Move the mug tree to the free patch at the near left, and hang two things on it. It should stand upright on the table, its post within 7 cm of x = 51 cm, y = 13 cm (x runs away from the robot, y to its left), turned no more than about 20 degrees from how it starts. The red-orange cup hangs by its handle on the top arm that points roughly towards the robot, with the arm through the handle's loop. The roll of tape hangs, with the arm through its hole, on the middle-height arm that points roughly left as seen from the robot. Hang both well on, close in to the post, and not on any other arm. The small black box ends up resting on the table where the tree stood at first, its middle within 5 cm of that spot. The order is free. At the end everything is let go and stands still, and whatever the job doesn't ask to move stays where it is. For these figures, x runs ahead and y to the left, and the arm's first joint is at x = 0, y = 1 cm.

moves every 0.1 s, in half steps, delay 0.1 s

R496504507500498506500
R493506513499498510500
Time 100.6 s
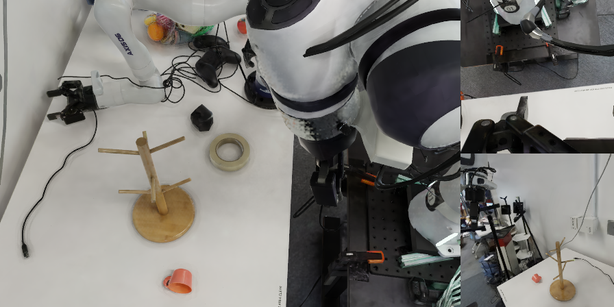C558 R545641324534594507476516404087e638577340

R481516532499494524500
R476524552500492535500
R471530575500488544500
R475534589500488550500
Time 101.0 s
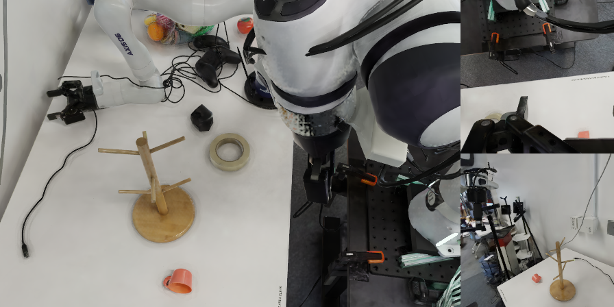C558 R539644328522597506477512403087e642578340

R484528578501490542500
R486532580501490540500
R482534581503488541500
R479534579503488538500
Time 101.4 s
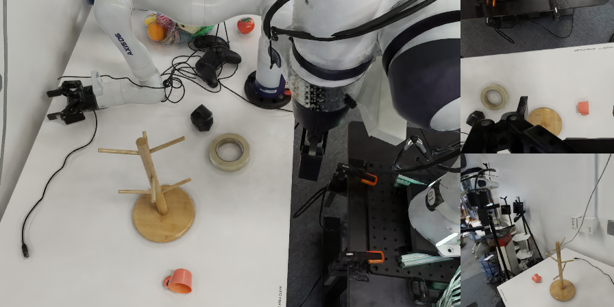C558 R534648338502600506479506402087e652580341

R477534580503488538500
R477532577503490538500
R480528571503490535500
R491520554504492528500
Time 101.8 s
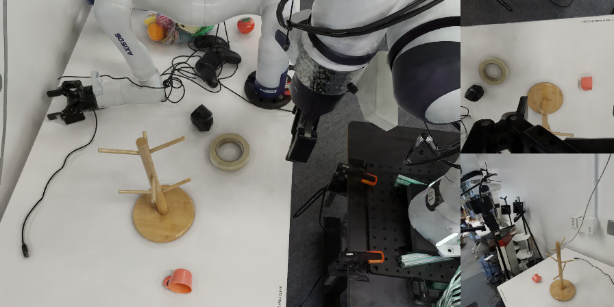C558 R529653348485599505482502402087e659582341

R495516547504492525500
R494512541505492524500
R494510538505492524500
R496508537505494521500
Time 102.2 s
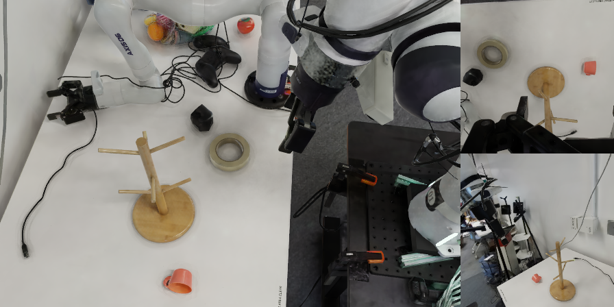C558 R527656353474597505484501401087e663584342

R498506534505494518500
R500504530505494515500
R498504528505494515500
R498504528503494517500
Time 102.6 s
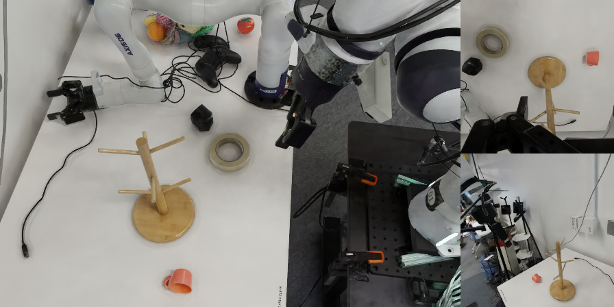C558 R525657356468595504485500401087e665585342

R498504528503494517500
R502502524503496511500
R506500517503496508500
R505496513503498506500
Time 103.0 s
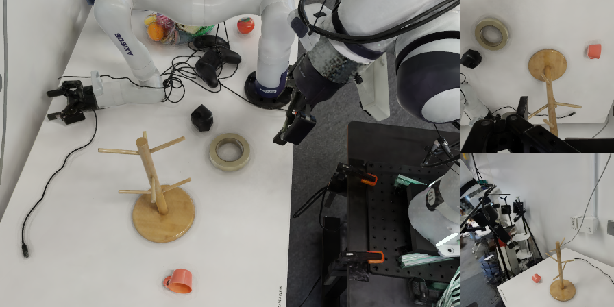C558 R525659358464593504486499401087e666586342

R505496510503498506500
R505496510503498506500
R505496510503498506500
R505496510504498504500
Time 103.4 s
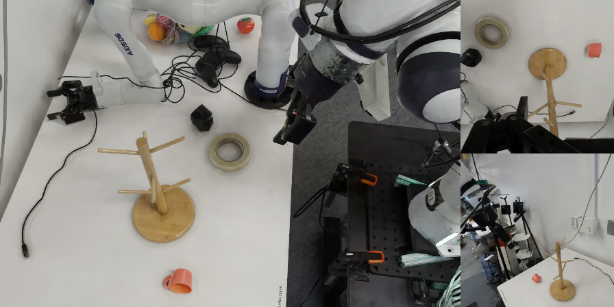C558 R524658358462593504487499401087e667586342

R506498508
R503498506
hold
hold
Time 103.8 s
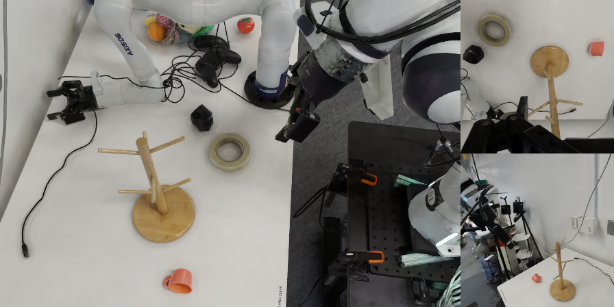C558 R525658359461592505487500401087e669587342

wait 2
R495516506500500497500
R489530512500500494500
R482556522500502489500
R476576529501502484500
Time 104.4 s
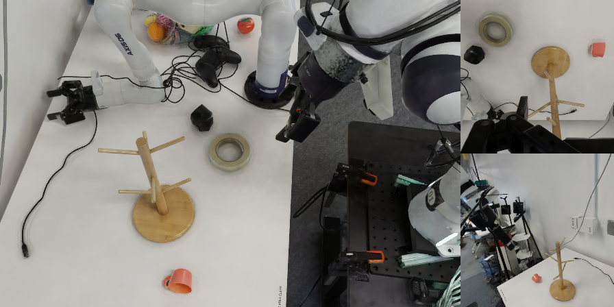C558 R525660361462592506487501401087e667586342

R471582531501502484500
R469590534501502484500
R466592534501502484500
R467596535501502484500
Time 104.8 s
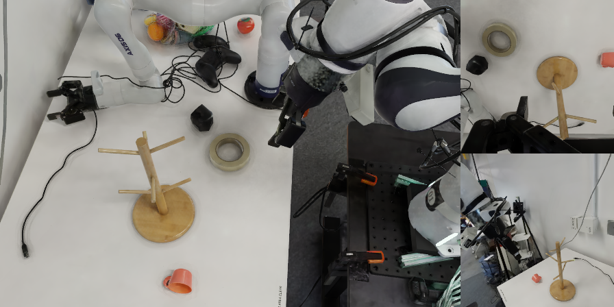C558 R523672365468595507486503401087e657582343

R471572525500502489500
R471572525500502489500
R470574526500500492500
R467580532500500492500
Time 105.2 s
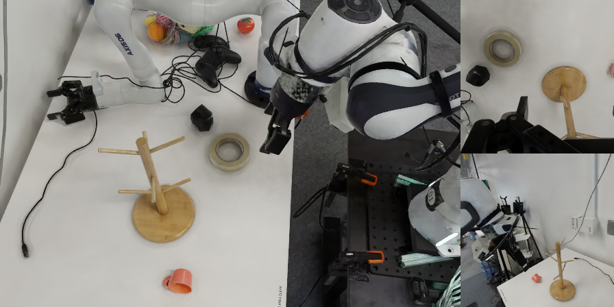C558 R520684369473596507486503401087e646578344

R473564526500500492500
R471572528498502490500
R467576529500502492500
R463584534500502492500
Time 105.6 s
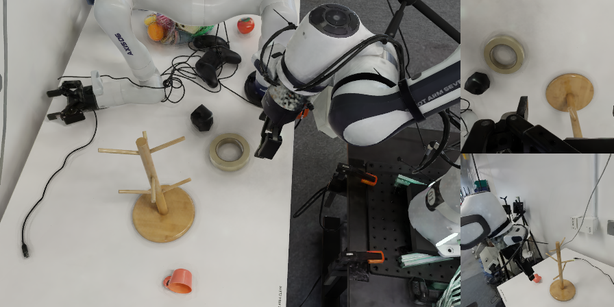C558 R519694373476597507486504401087e635577346

R466568528500500492500
R466572531500500492500
R463576534500500492500
R460586537498502490500
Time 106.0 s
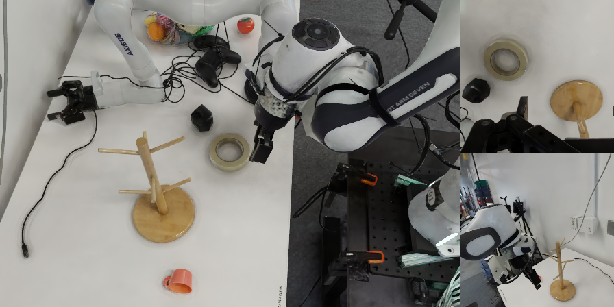C558 R516704377478597507486504401087e624576349

R466570531498502493500
R463574531498502493500
R461580532497502492500
R462588535497502492500
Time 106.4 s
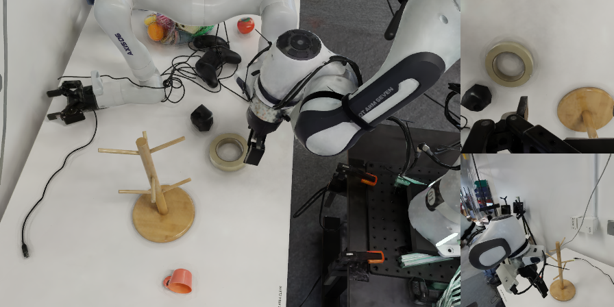C558 R514714381481598508486505401087e612578352

R464572527496502493500
R463578531496502493500
R461582532496502493500
R459592535494502495500
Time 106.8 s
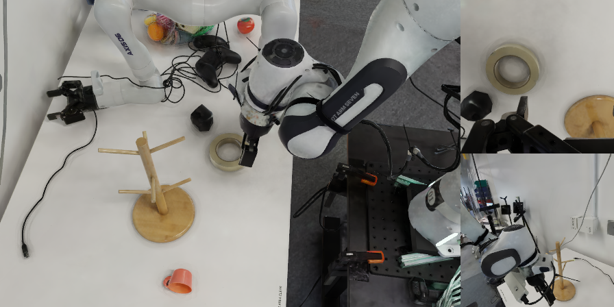C558 R511724386484598507487505401087e600581355

R464576527496502496500
R463582525494502495500
R460586525494502495500
R457592528493502493500
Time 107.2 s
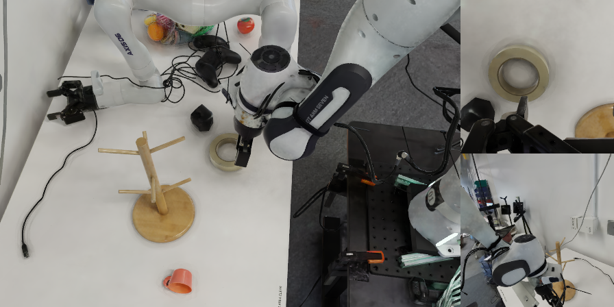C558 R509734392486599507488505401087e589587358

R463578522494502495500
R464578518493502496500
R466572512493502496500
R468568508491502497500
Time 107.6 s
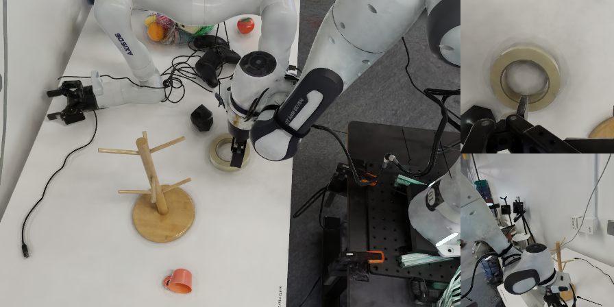C558 R507743396489599506488504401087e581592363

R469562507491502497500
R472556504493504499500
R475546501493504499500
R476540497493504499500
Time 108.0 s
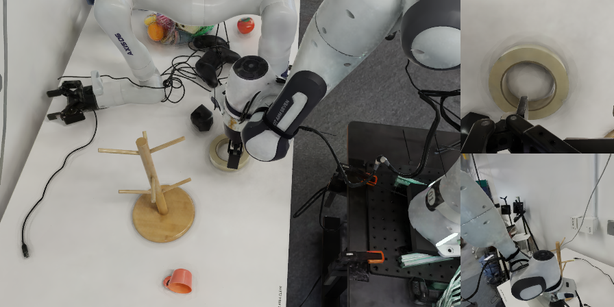C558 R505750399490599504489503401087e576597366

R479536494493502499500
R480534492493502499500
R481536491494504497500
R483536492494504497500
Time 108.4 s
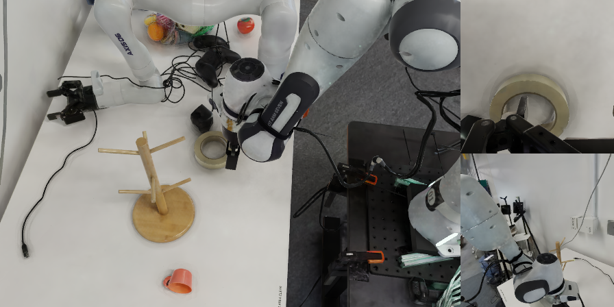C558 R504752400491600504489503401087e574599367

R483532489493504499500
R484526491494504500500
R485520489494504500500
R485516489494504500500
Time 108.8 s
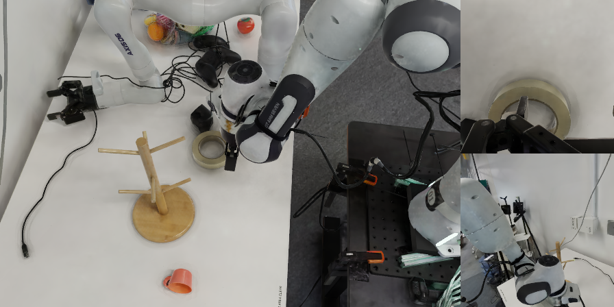C558 R504754400491600503489502401087e573601368

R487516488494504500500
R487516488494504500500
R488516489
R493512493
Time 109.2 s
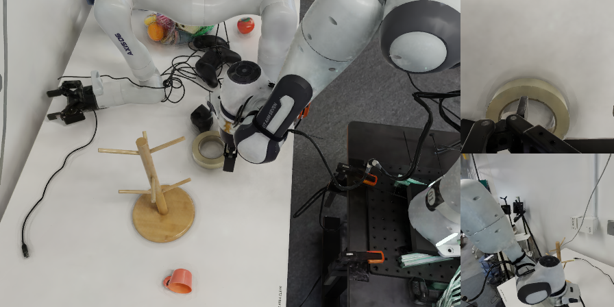C558 R503756399491600502488501401087e572602369

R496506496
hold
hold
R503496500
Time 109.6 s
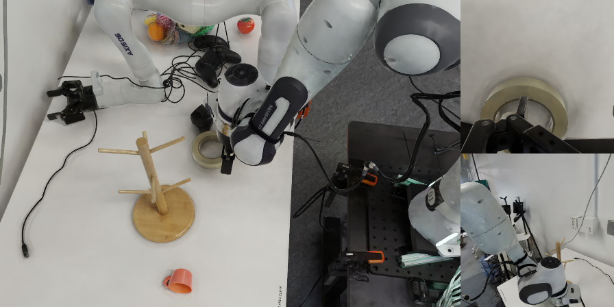C558 R502757399491600501487500401087e571603369

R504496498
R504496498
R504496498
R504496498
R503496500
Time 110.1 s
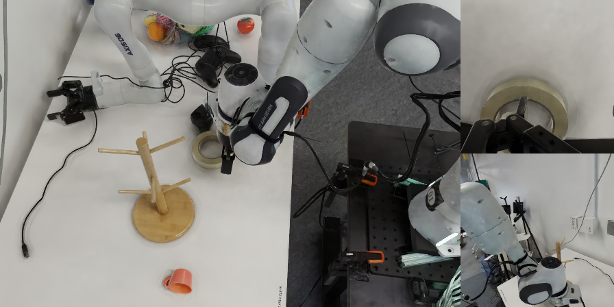C558 R502757399491600501487500401087e571603369

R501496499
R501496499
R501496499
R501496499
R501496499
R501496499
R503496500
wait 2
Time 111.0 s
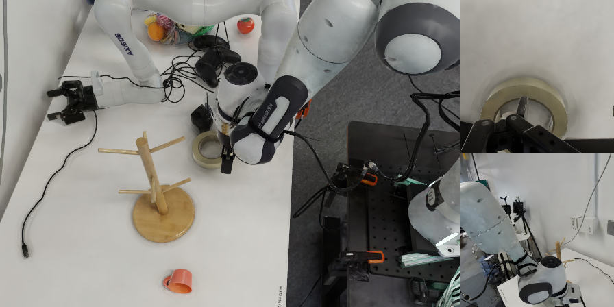C558 R502756399491600501487500401087e571603369

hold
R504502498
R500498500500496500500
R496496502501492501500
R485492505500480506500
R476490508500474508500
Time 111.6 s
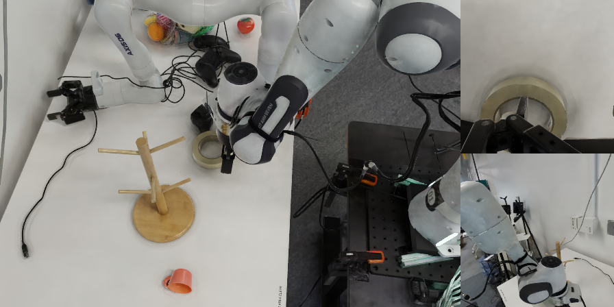C558 R501756399491600501491500400087e572603370

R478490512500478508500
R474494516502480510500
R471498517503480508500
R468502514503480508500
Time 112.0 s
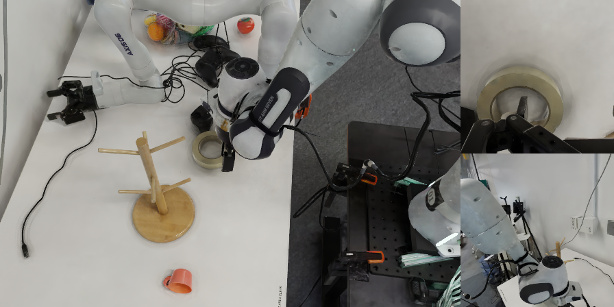C558 R500754399488599498502498400087e573602372

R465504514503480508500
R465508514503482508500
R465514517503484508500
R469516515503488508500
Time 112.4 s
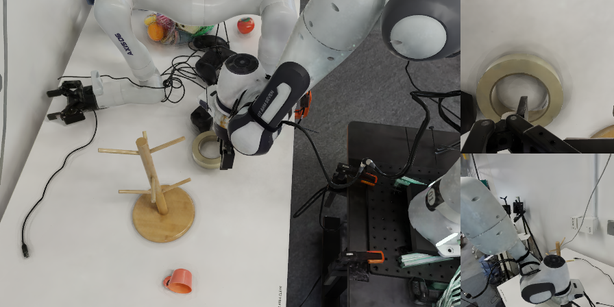C558 R497753400486599497510498401087e574602374

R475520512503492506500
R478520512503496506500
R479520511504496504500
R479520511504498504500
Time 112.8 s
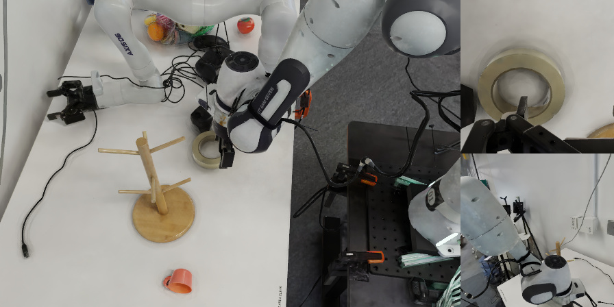C558 R497753400485599496513498401087e574603375

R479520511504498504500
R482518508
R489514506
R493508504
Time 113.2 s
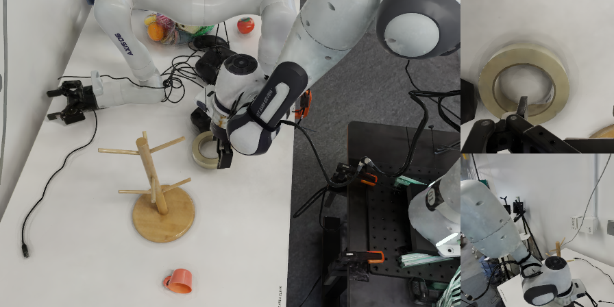C558 R495755401483599498515500401087e573604376

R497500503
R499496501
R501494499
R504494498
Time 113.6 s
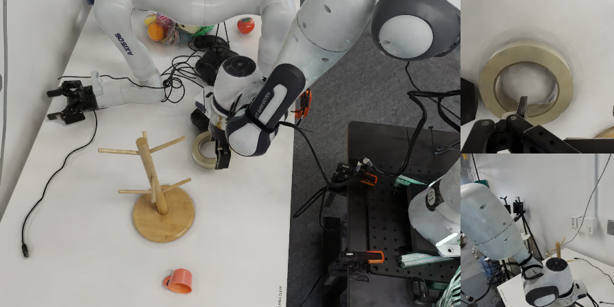C558 R494756402483599498514500401087e572605377

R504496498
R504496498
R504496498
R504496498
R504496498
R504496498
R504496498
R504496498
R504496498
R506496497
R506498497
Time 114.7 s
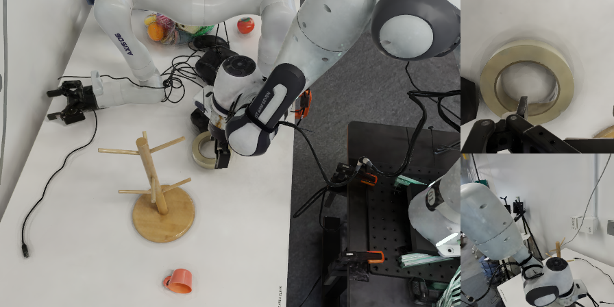C558 R493755402483598498513501401087e572605377

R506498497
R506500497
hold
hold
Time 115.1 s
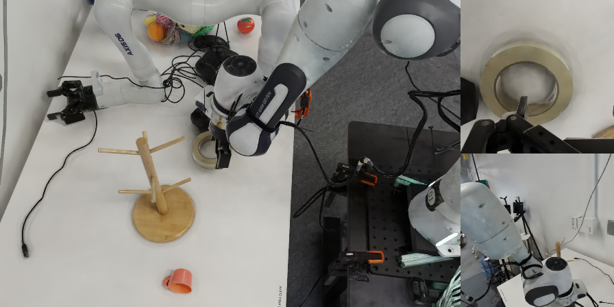C558 R494755402483599498514500401087e573605377

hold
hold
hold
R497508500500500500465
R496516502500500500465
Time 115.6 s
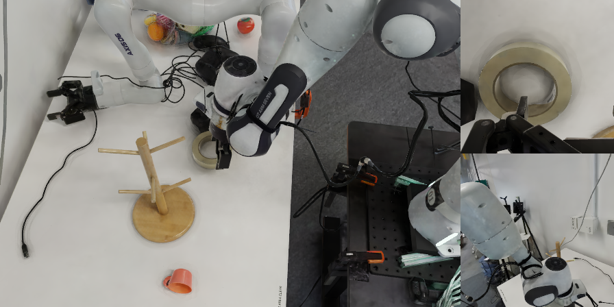C558 R494755401483599498514500401085e573605376

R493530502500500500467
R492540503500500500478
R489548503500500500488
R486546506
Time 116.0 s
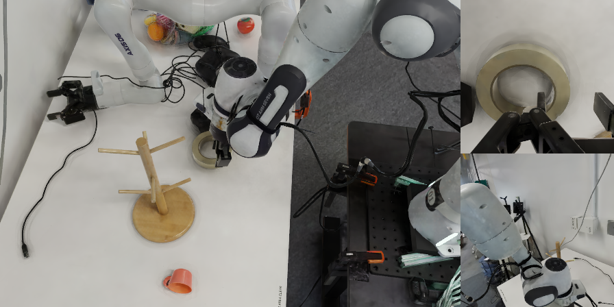C558 R495757400484599497514500401052e572606377

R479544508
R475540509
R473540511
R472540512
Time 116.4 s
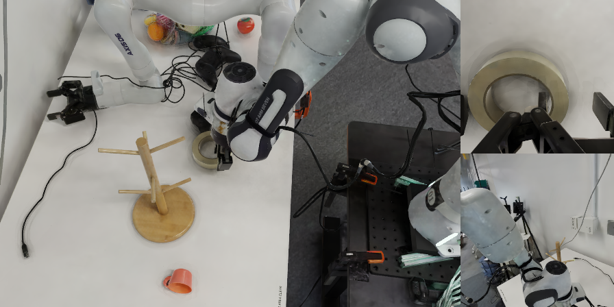C558 R496761400485599497514499401052e570608377

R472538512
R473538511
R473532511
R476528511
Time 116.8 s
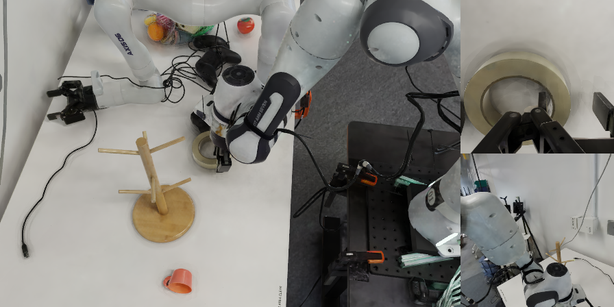C558 R495763400485599497514499401052e569609378

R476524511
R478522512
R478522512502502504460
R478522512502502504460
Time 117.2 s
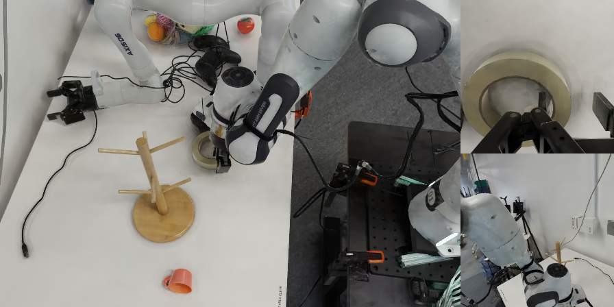C558 R495763400485599497514499401050e568611378

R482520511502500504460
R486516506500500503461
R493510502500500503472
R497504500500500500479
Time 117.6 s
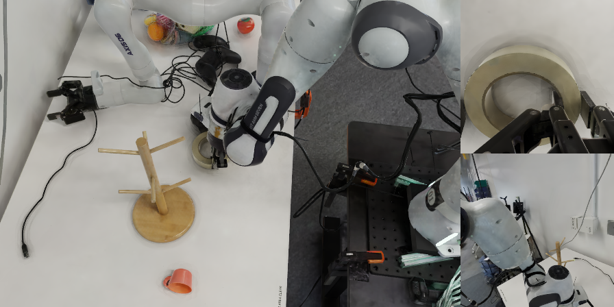C558 R492765401483599498514500401022e567613379

R500504500500500500479
R501504499500500500479
R501504499
R501504499
R501504499
R501504499
R501504499
R501504499
R501504499
R501504499
R501504499
R501504499
R501504499
R501504499
R501496499
R501486499
R504456496503494500490
R510426493507488498490
R520388478514476500490
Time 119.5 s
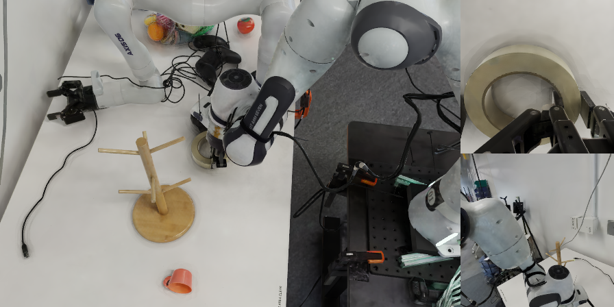C558 R491763402482598499517502401022e568610377

R540356463521466498490
R547374462517472497490
R569368441520472497490
R582368426521470495490
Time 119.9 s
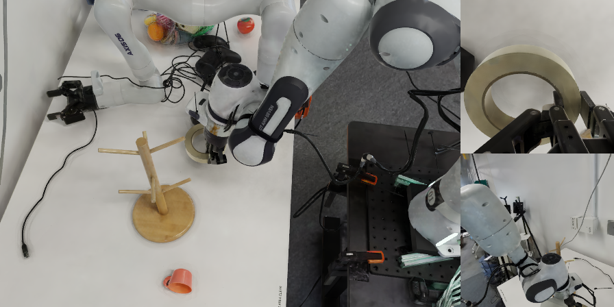C558 R490751398481598506530511405022e572602370

R577394438515478495490
R577388421517478497490
R576382410518476498490
R576374393521476498490
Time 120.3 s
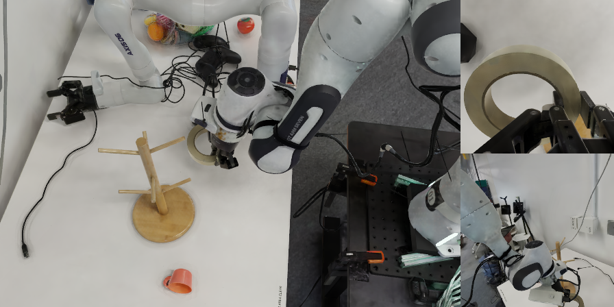C558 R496737386480597515545522414022e582591358

R566398411513484498490
R566396406511484497490
R558396403514484497490
R552390392518480498490
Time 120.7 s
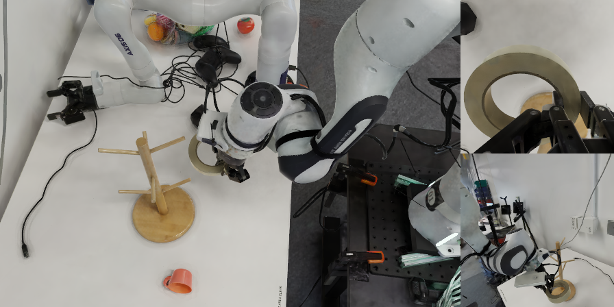C558 R499727373479596519553528420022e592584350

R538386377520480499490
R530386372520480499490
R520400388520482499490
R512414405518484498490
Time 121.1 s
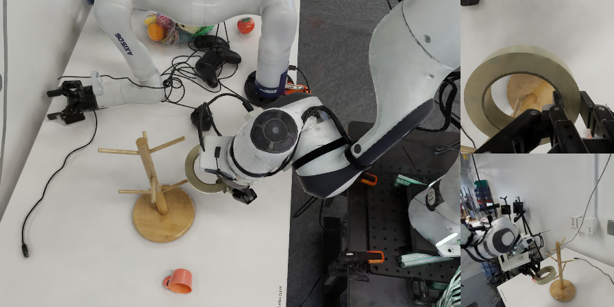C558 R500714353476594526562535430022e603580346

R502426422521486498490
R500444453515492498490
R490452455518492498490
R480456454520492497490
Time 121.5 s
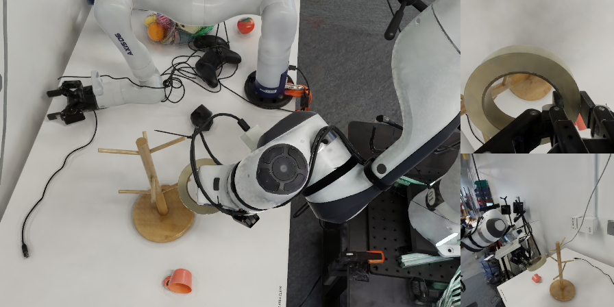C558 R498707341474592531567540437022e606579343

R470458442523490496490
R474468454517492497490
R463480455520492497490
R453488459524492495490
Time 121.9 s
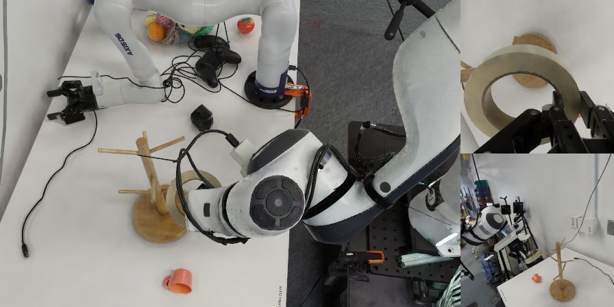C558 R493703332472589536571544445022e603580340

R449492464524492495490
R441502467525492493490
R443508476524492492490
R447510486524494492490
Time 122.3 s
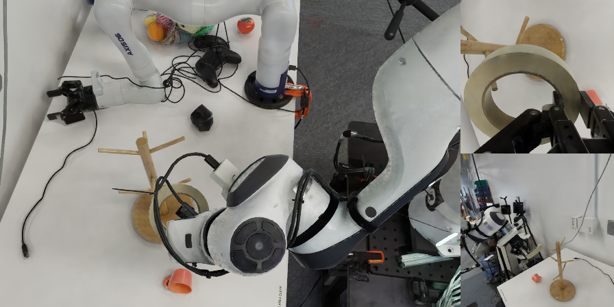C558 R485704326472585544574548454022e596584336

R462506494520496494490
R470504502518498492490
R478500509517498494490
R482496513515498492490
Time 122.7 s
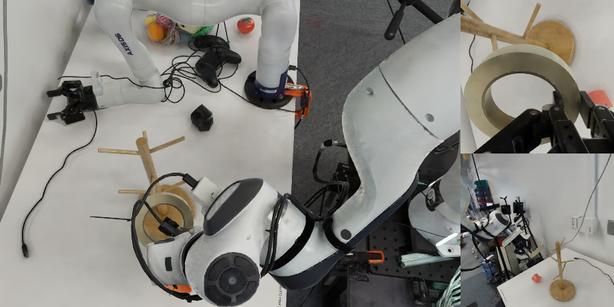C558 R479708325472582550576550459022e588588332

R488494513514498494490
R491492513514498494490
R496488510511498494490
R499488513512498493490
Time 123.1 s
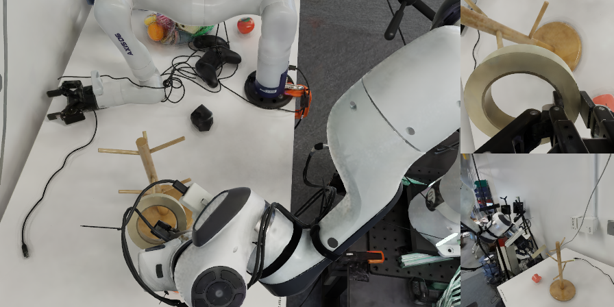C558 R476710326473580553577551462022e584591331

R501488517512498493490
R499488518512496493490
R502486515510498493490
R505482513507498493490
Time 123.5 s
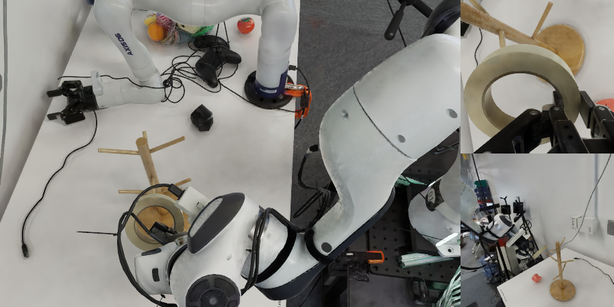C558 R475711327474579556578551464022e582592330

R506480511505498494490
R509478511505498494490
R512478511505498494490
R512478511505498494490
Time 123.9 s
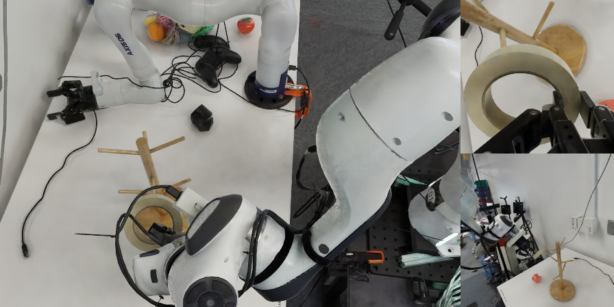C558 R474711327474578556578551465022e582593330

R509480508504500496490
R510482504
R510486501
R510490498
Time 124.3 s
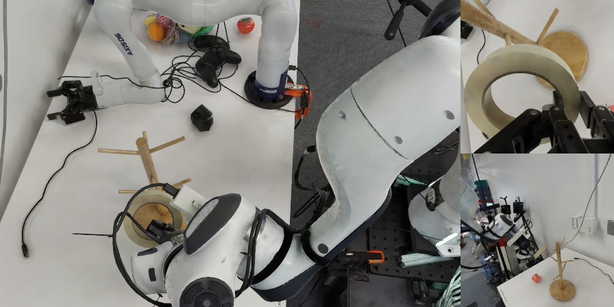C558 R474709329475577558579551467022e582592330

R511496497
R510500498
R510504498
R510506501
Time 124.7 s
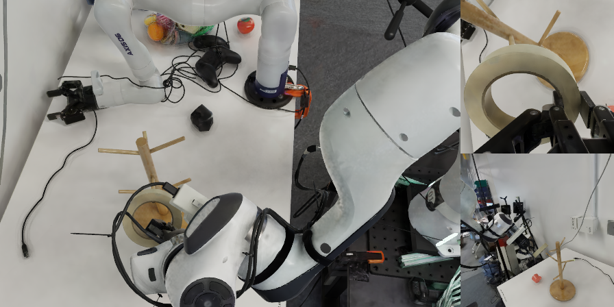C558 R475708328475577558579551466022e583592330

R507506501
R506504500
hold
hold
